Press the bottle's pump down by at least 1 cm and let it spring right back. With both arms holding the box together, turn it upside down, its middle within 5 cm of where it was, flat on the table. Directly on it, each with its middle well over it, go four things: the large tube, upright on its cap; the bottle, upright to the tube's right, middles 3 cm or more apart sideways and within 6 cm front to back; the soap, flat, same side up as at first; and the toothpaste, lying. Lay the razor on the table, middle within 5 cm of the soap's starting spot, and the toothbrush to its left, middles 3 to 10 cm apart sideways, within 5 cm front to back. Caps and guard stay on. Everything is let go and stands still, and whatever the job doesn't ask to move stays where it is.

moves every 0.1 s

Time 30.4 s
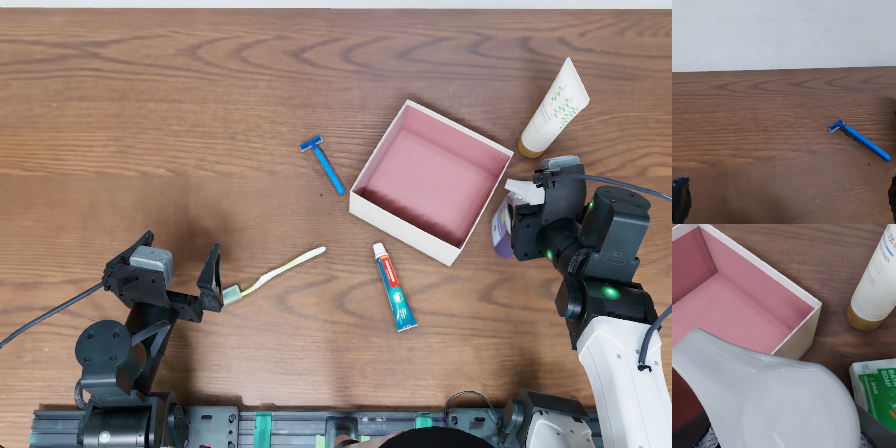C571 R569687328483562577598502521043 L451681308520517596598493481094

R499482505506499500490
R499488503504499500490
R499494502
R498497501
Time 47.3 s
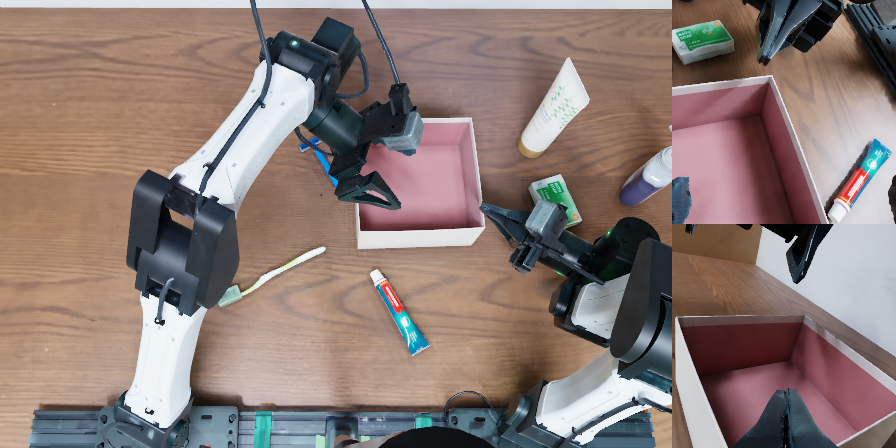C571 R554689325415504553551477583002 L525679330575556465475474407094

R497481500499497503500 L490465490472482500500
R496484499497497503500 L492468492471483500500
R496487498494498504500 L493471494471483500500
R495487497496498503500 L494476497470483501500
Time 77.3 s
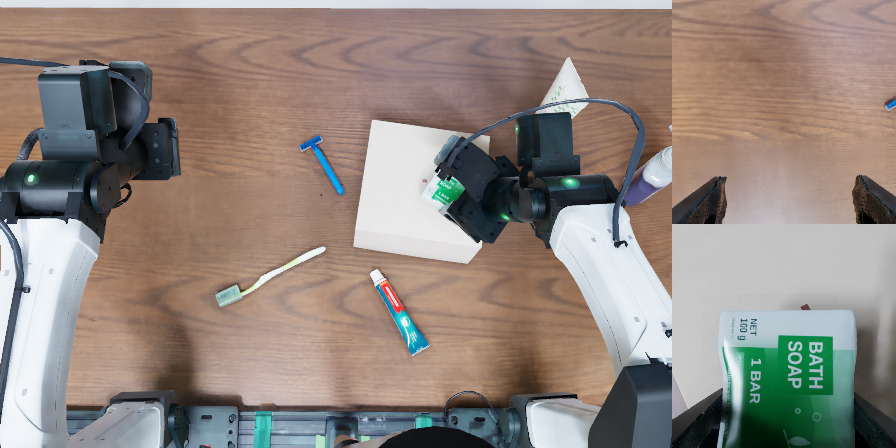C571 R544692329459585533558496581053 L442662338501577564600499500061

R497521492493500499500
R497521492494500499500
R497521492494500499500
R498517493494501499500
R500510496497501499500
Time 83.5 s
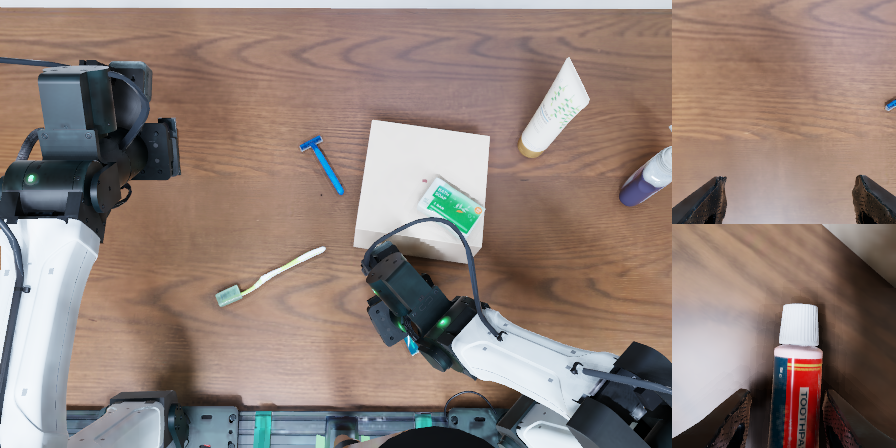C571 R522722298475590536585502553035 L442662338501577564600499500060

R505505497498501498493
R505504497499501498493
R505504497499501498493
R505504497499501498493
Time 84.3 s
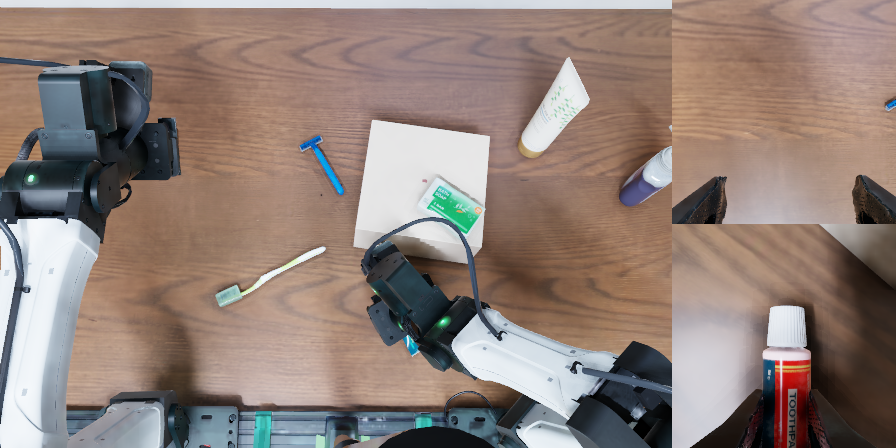C571 R522722298475590536585502553021 L442662338501577564600499500060

R505504497499501498495
R505504497499501498506
R506493496
R506482495
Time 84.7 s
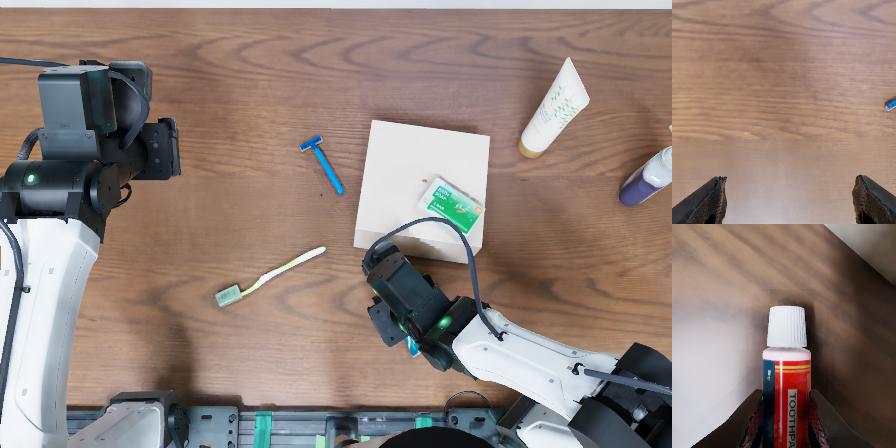C571 R524722297477591535585501553021 L442662338501577564600499500060

R505469495
R497455501503501502500
R487457510506501506500
R479462518509501510500
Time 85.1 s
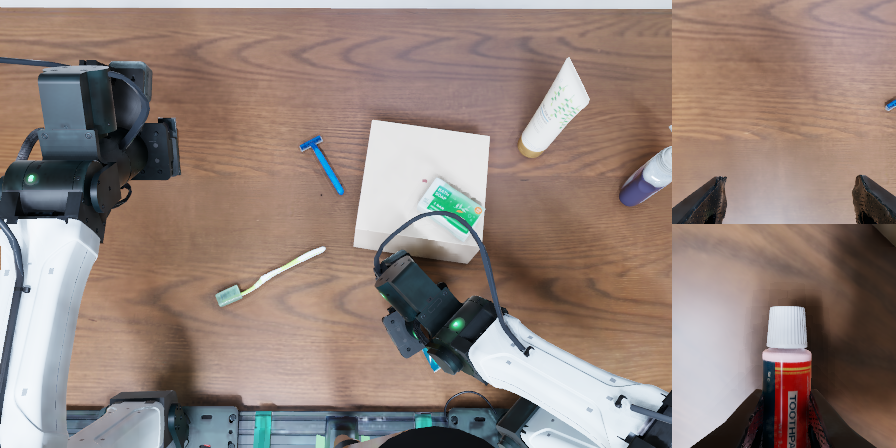C571 R529718292485594529585498553021 L442662338501577564600499500060

R481472516508500509500
R483477512506500508500
R483477512506500508500
R483477512506500508500
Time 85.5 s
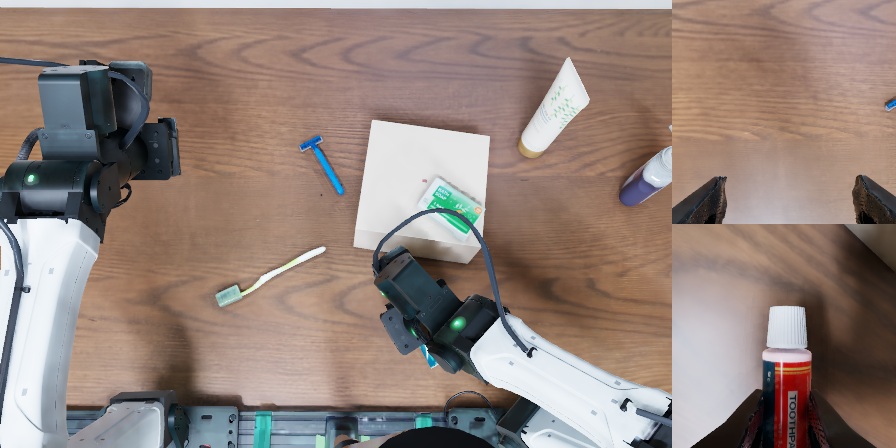C571 R528715294482593532585498553021 L442662338501577564600499500060

R486480510505500507500
R491488506503500504500
R495495502
R497498500
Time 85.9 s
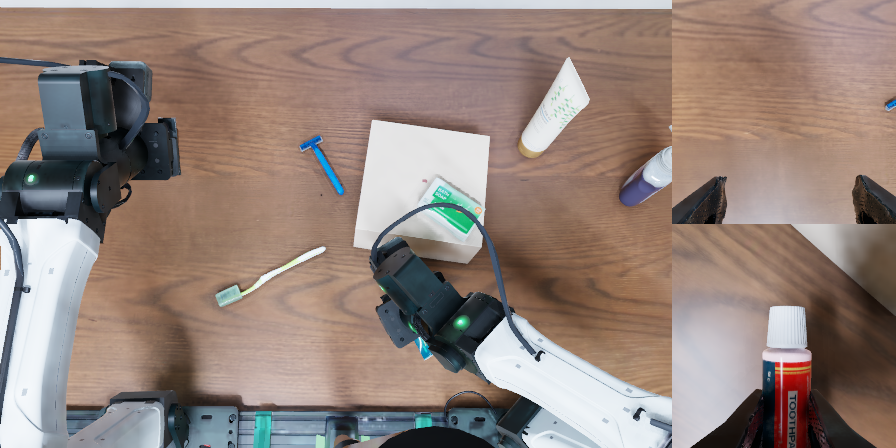C571 R525712296479591535585500552021 L442662338501577564600499500060

R498499500
hold
hold
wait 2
R500486499500501500500
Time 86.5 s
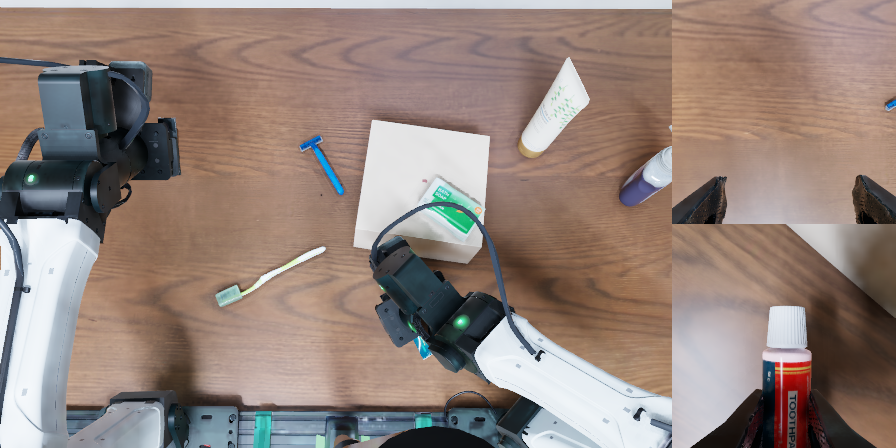C571 R525711296479591535586500552021 L442662338501577564600499500060

R501471500500503500500
R499445505501507501500
R498428509503511502500
R495432535504515503500
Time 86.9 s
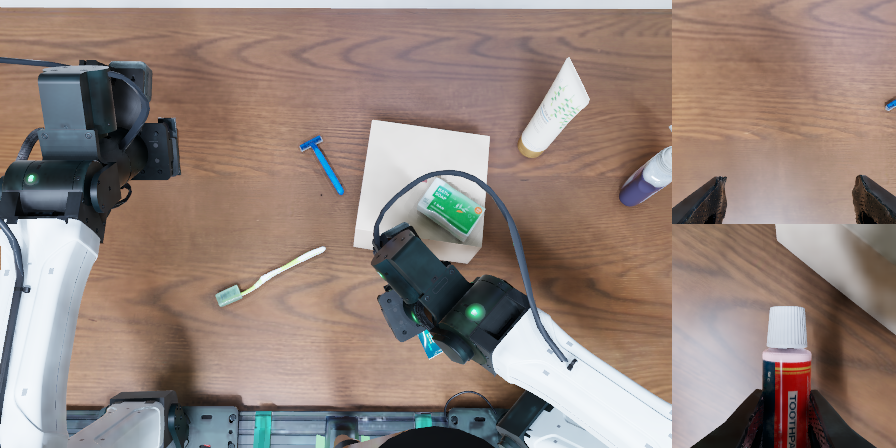C571 R525693296481592534588501547021 L442662338501577564600499500060

R494445558505518502500
R497474577502520499500
R501498583499520497500
R502514584498518496500
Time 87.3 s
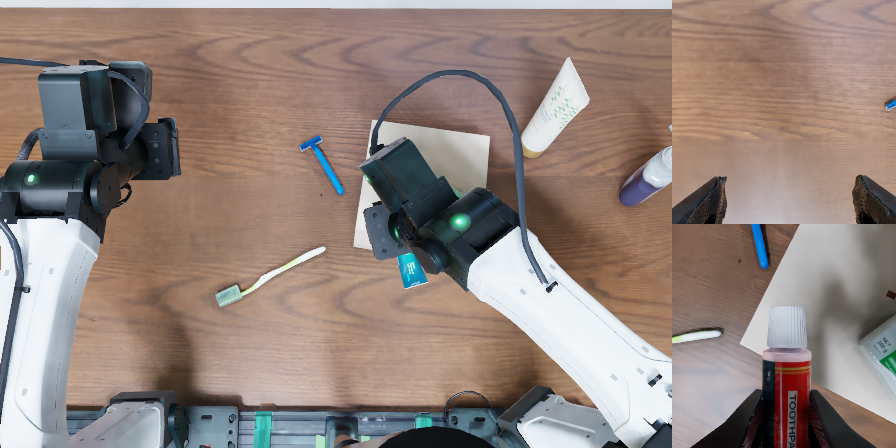C571 R521682321486591539596502528021 L442662338501577564600499500060

R500519584500517498500
R501526567501514498500
R503532550500511498500
R506533528499508497500
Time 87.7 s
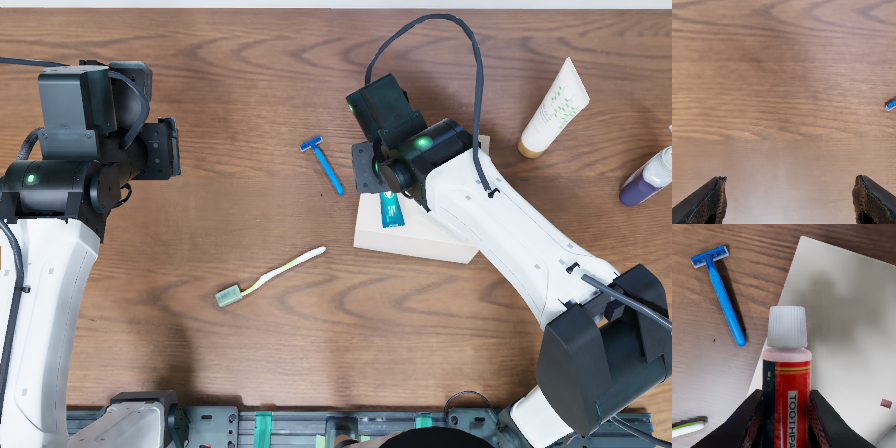C571 R518689341491591541599503516021 L442662338501577564600499500060

R507532517500506497500
R508526509500504497500
R511527503498503497500
R514528498496503495500
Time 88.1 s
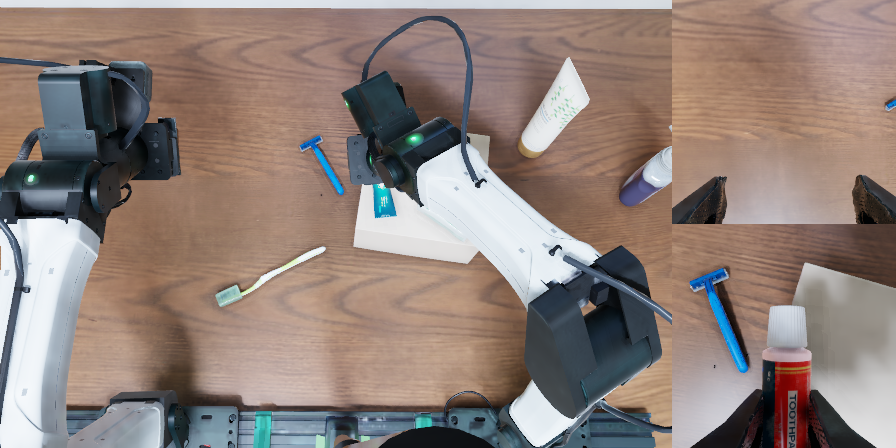C571 R517692345490589544599504514021 L442662338501577564600499500060

R514526497495503495500
R513522497496503495500
R513521498496503496500
R513521498496502496500
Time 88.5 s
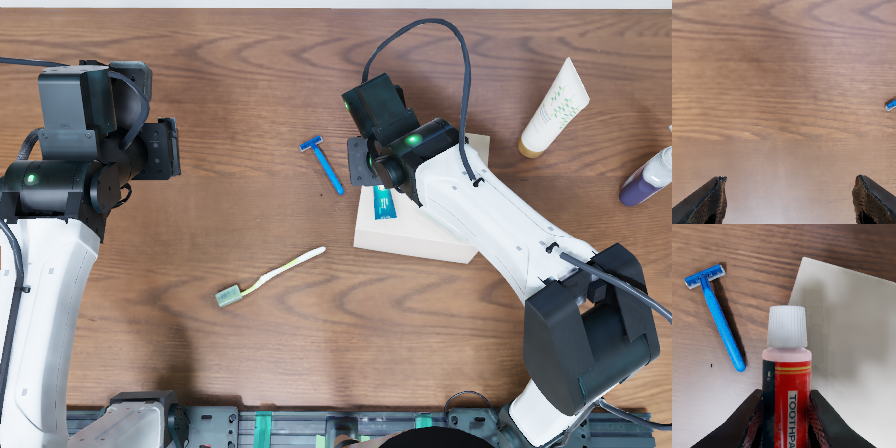C571 R517693345491590543599504513021 L442662338501577564600499500060

R513521497497502496500
R511517497497502496500
R507510498498501497500
R503503500
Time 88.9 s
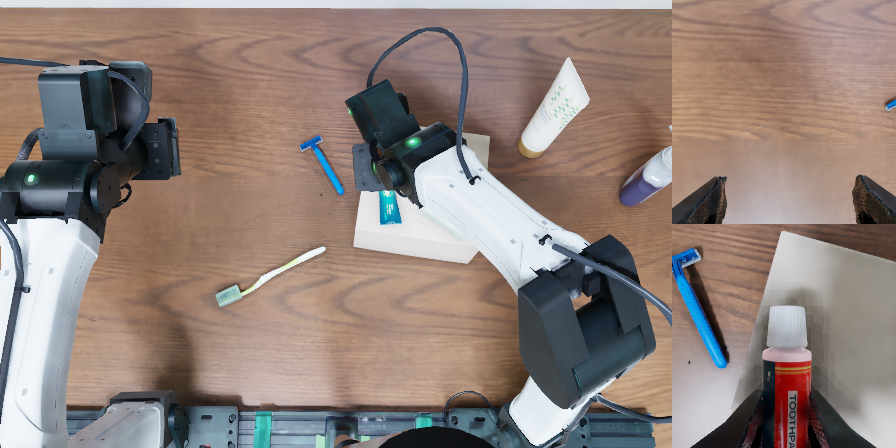C571 R520698345494591541599501512021 L442662338501577564600499500060

R502501500
hold
hold
hold
R500500499500500500533
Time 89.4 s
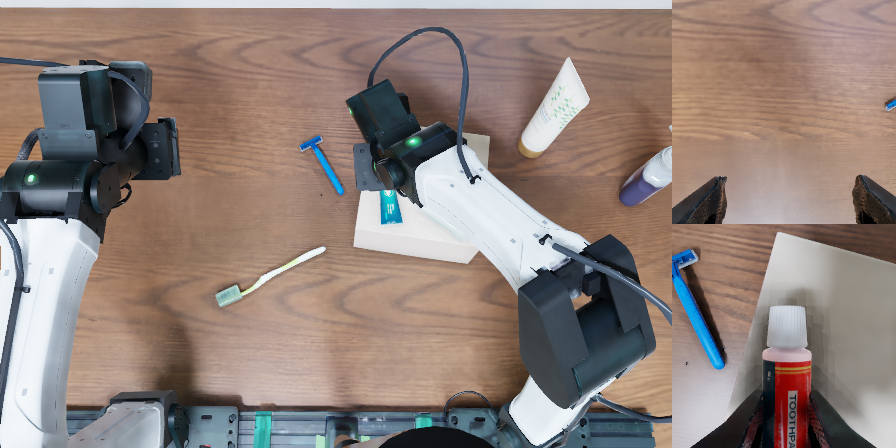C571 R520698345495591541599501511029 L442662338501577564600499500060

R500500499500500500533
R500497499500500500516
R500492499501500501500
R500483498502500501500
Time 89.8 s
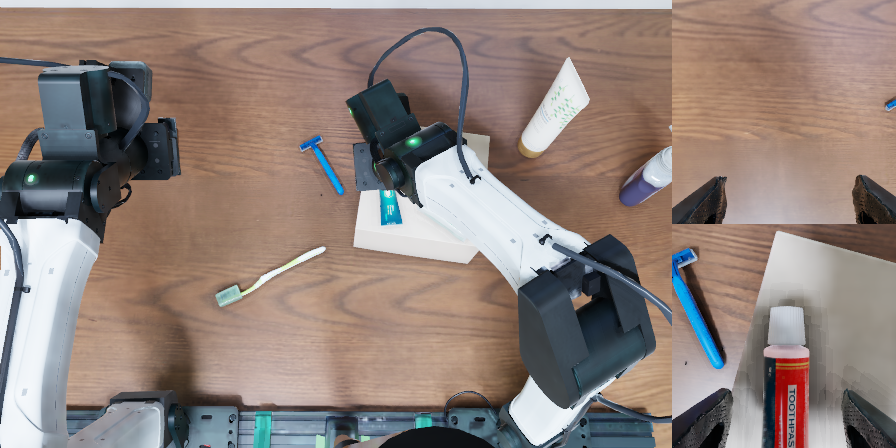C571 R520698344495591541599500511053 L442662338501577564600499500060

R500475497503500502500
R499463496504500503500
R498451497506500504500
R494439498508499504500
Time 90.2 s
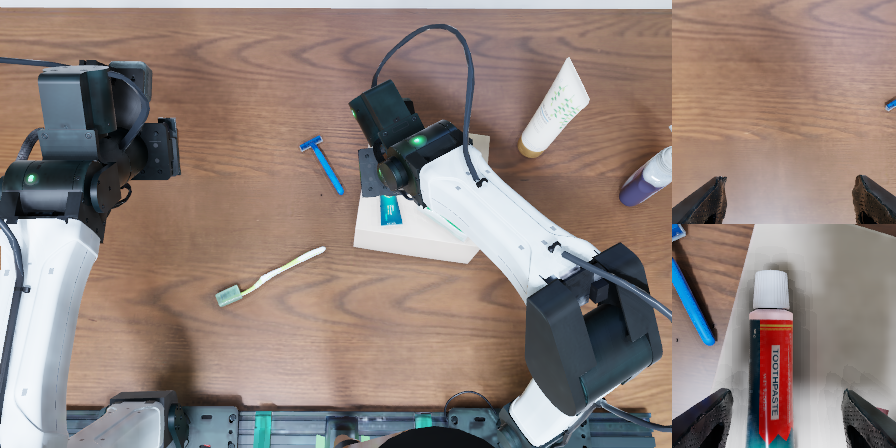C571 R522695340498593537599498511053 L442662338501577564600499500060

R491432499509498504500
R471440510508493499500
R453450521507489495500
R438479530504484489495
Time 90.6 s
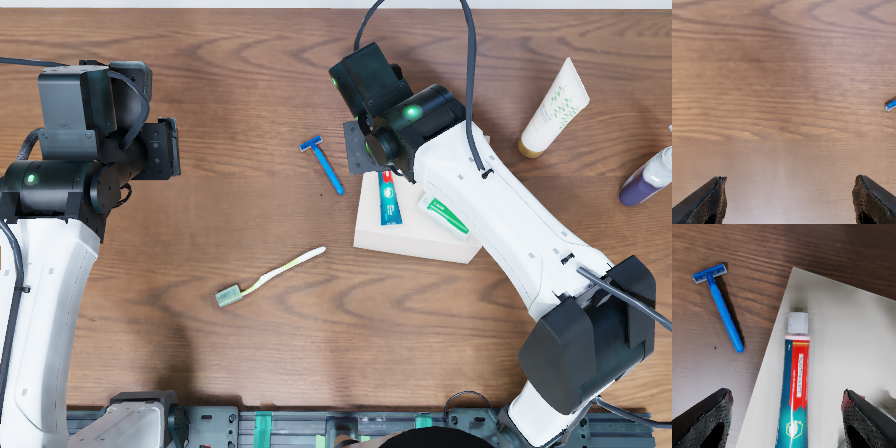C571 R515679344498591541598494517052 L442662338501577564600499500060

R440511529500481483495
R453540525499480480493
R463553520500478480500
R475550515500481483494
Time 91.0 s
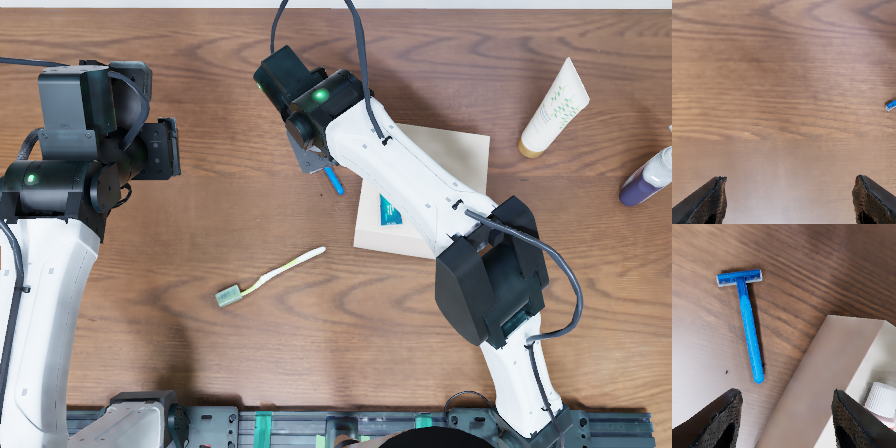C571 R501696351511593535590476536043 L442662338501577564600499500060

R479543514501483486500
R483530512502488492500
R485521512503491496500
R487507508503494498500
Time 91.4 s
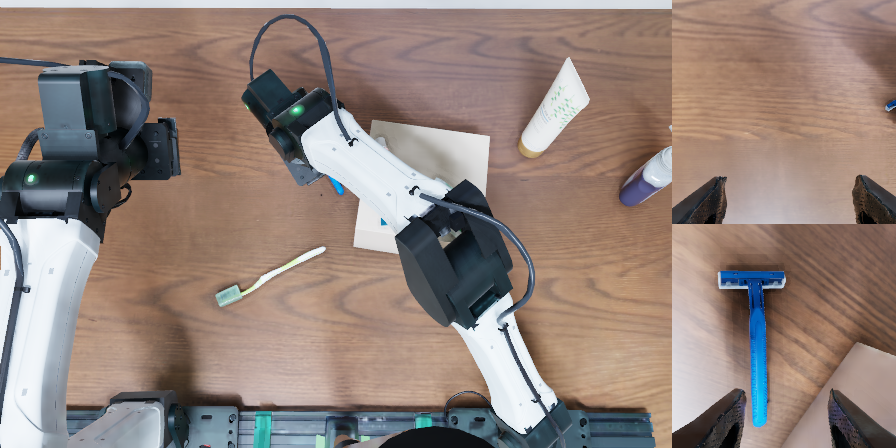C571 R499709354517592535583468546040 L442662338501577564600499500060

R489499505503496499500
R489494503503497501500
R488492503503497502500
R488492503503497502500
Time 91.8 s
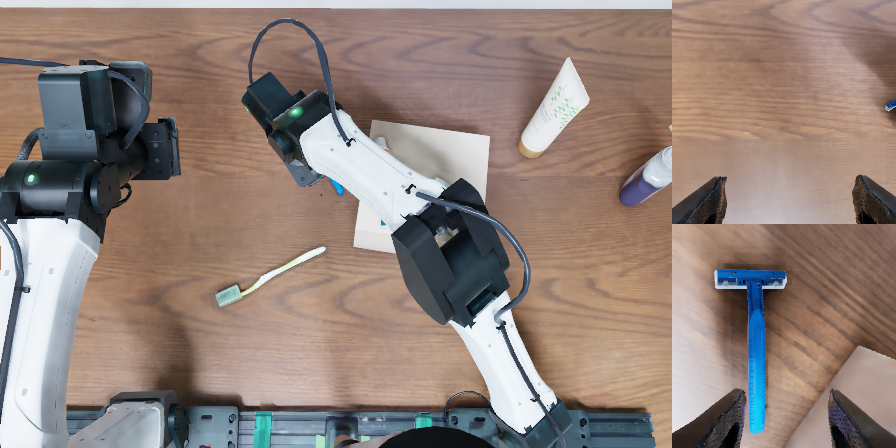C571 R499710354518592535582466547040 L442662338501577564600499500060

R488492503503497502500
R489493502503498502500
R493495502
R497497501
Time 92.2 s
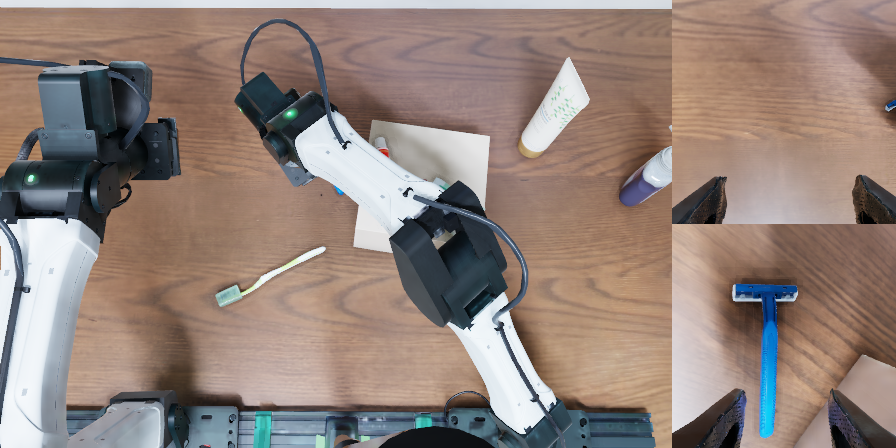C571 R496709355516591538581467548040 L442662338501577564600499500060

R499497502
R500498501
hold
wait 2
R500509504
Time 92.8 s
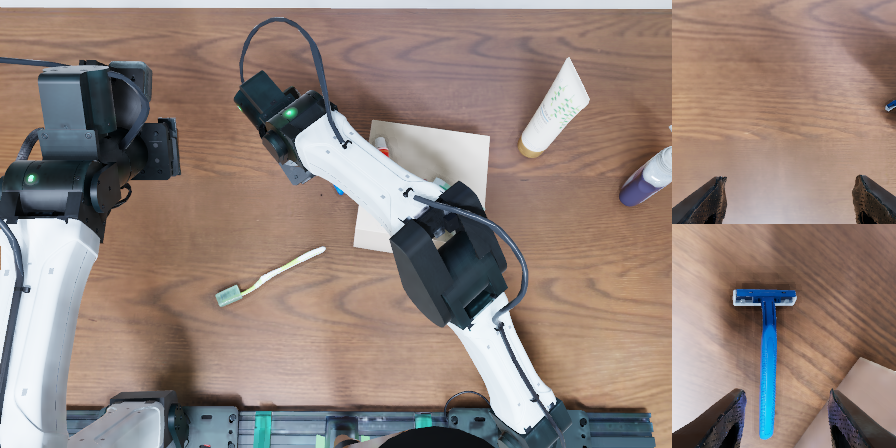C571 R496708355515591539581467547040 L442662338501577564600499500060

R499518509
R500529509
R501537507
R502534503498499498500
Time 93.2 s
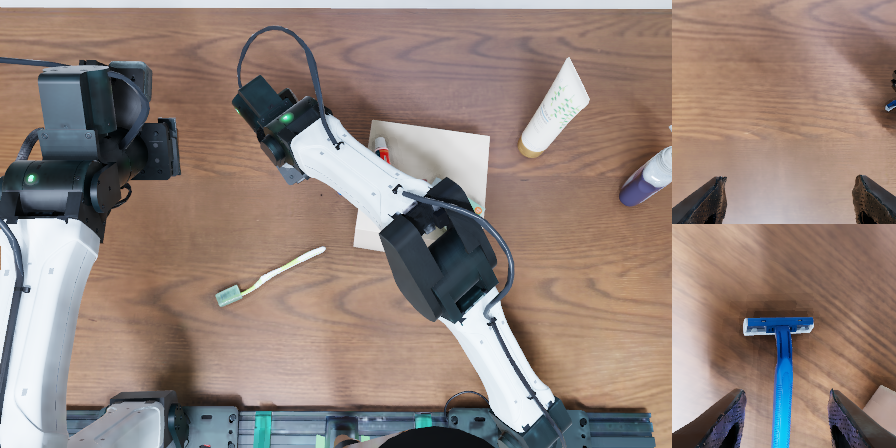C571 R493714358513591540582467547040 L442662338501577564600499500060

R505529501497500498500
R508524498496500497500
R509523496496500497500
R509520496497501497495
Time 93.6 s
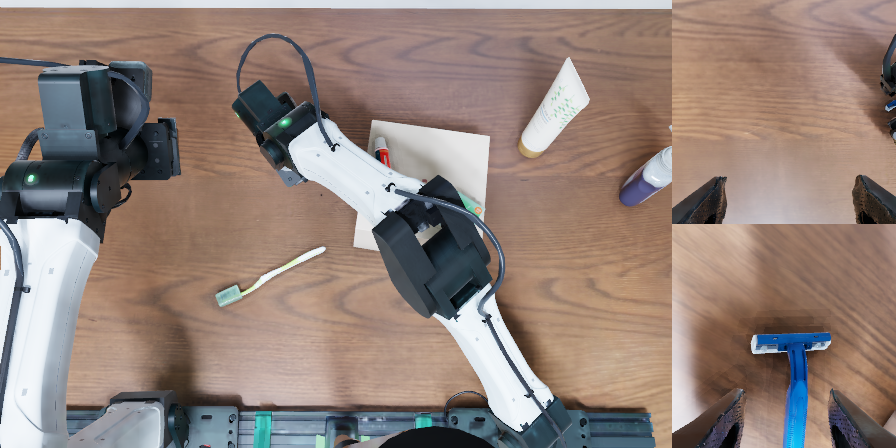C571 R492718359512590541581467548039 L442662338501577564600499500060

R510518495497501497495
R510518495496501497490
R510518494496501497490
R510517495496501497490
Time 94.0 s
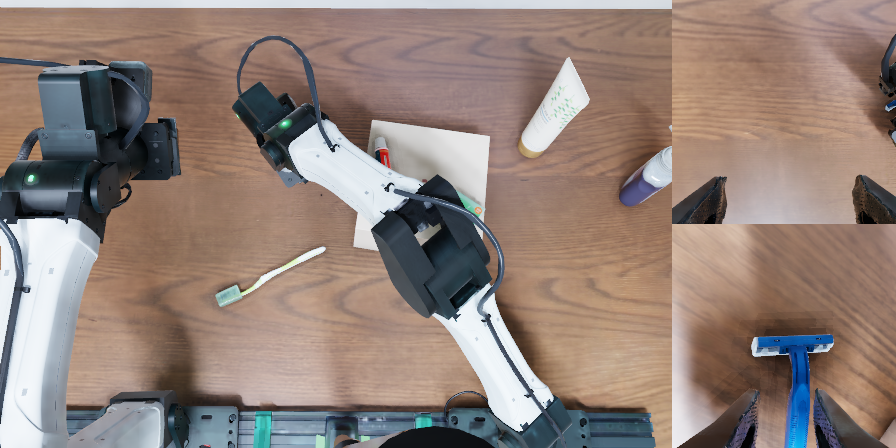C571 R492719359513590541581467548026 L442662338501577564600499500060

R510516495496501497490
R510516495496501497490
R509516494496501498490
R508516494495501498492
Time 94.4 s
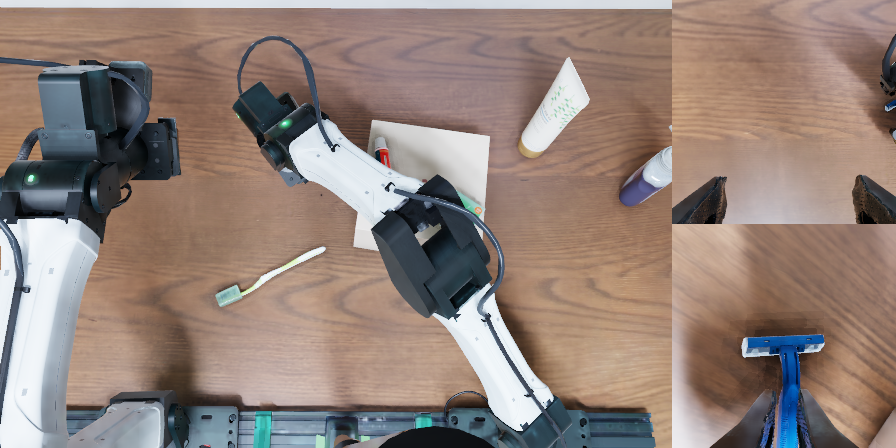C571 R493719360514589543581465547011 L442662338501577564600499500060

R507516493495500499494
R506516493495500499495
R506516493495500499495
R506516493495500499495
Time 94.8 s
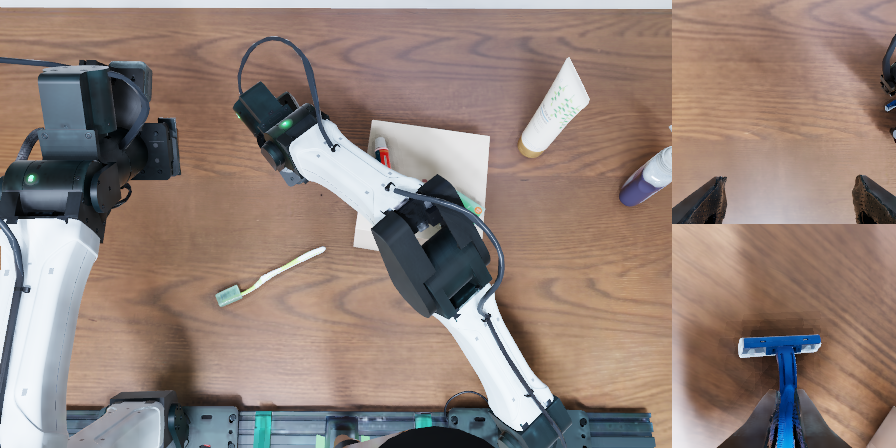C571 R493719360515589543581464547009 L442662338501577564600499500060

R506505491495500499505
R506494489495500499500
R506481487495500499500
R504468486496500500500
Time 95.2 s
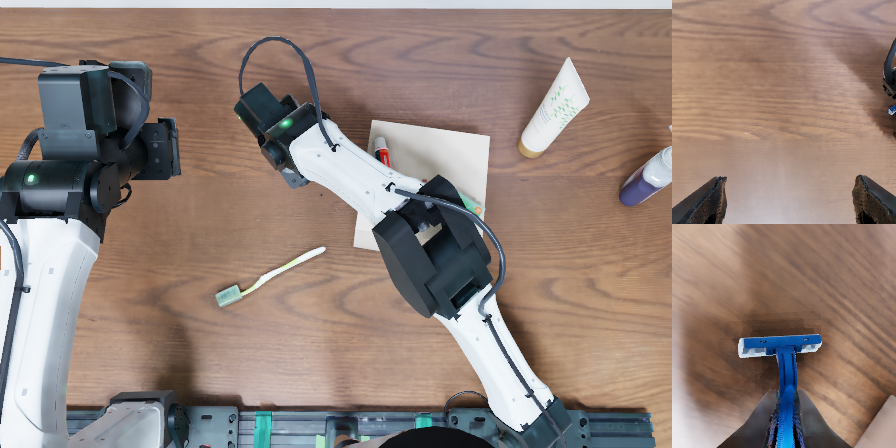C571 R495719358518590539580464548009 L442662338501577564600499500060

R500469491
R494469499502500505500
R491469502503500506500
R491469502503500506500
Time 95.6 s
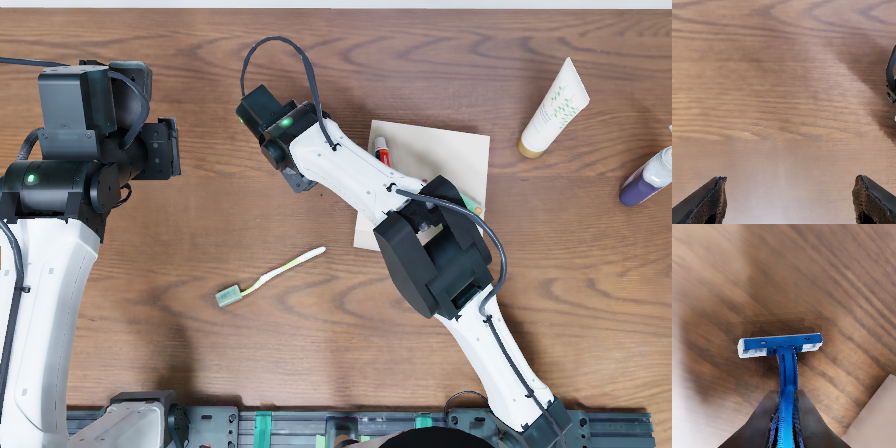C571 R497719356520591536579463550008 L442662338501577564600499500060

R491469503504500506500
R491469504504500506500
R492471505505501505500
R493475506505501504500
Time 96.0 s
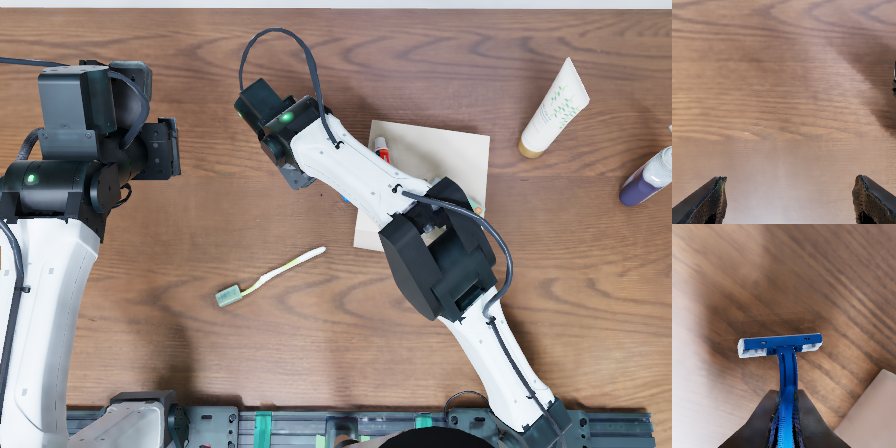C571 R495714356516592537580466550008 L442662338501577564600499500060

R497485504504501502500
R500496501
R502503499
R503505499
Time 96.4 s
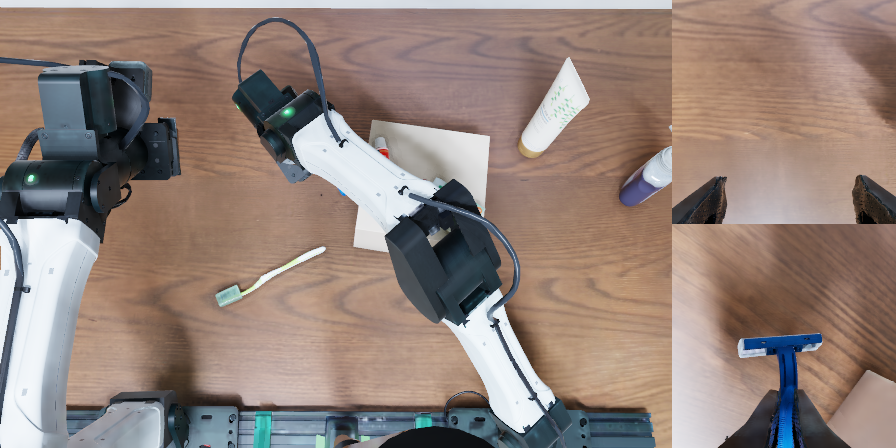C571 R495710357514591539581467548008 L442662338501577564600499500060

R503504500
R503504500
R502504500
R502504499
R502504499
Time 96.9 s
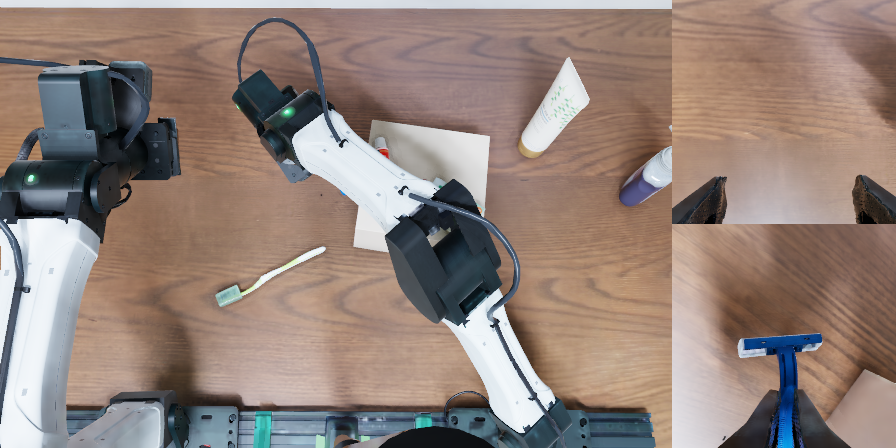C571 R495710357515591539581466548008 L442662338501577564600499500060

R502504499
R501504499
R501505499
R501505499
R501505499
R501504499
R501504499
R501504499
R500487494
R500471490
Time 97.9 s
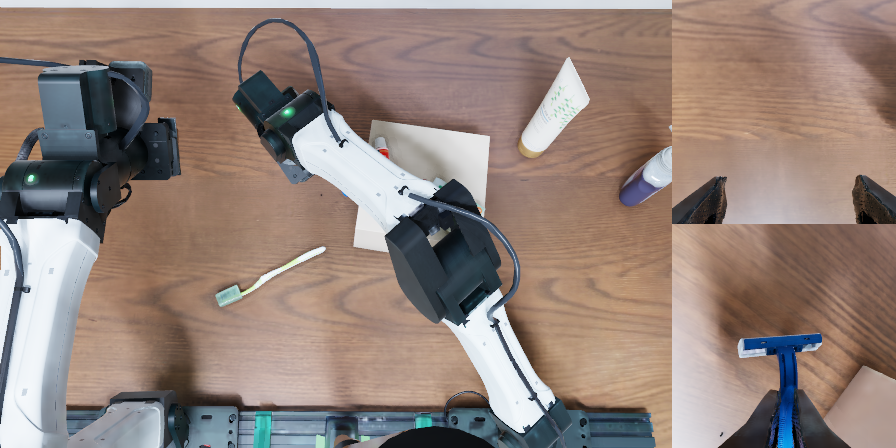C571 R497711355518591536580465549008 L442662338501577564600499500060

R497444482501501501500
R488416479506501505500
R488396475509502508500
R492387473511503510500
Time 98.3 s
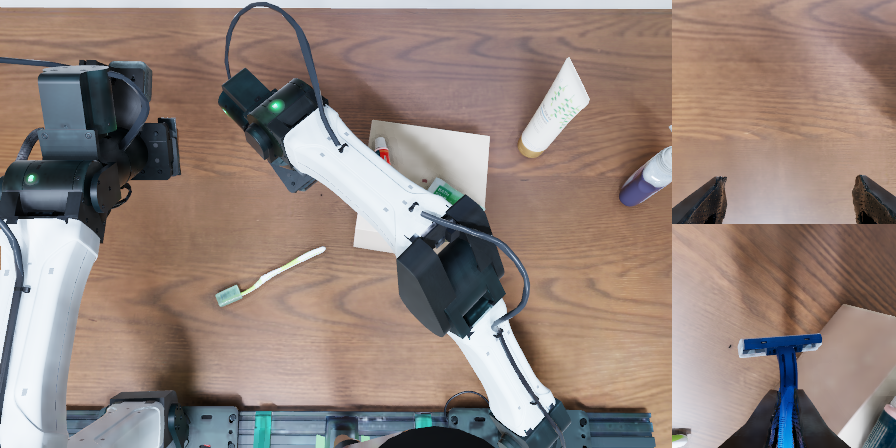C571 R498693344522592532578464551008 L442662338501577564600499500060

R516401473510504510500
R538419473509504508500
R563445473505504505500
R579466476503504503500
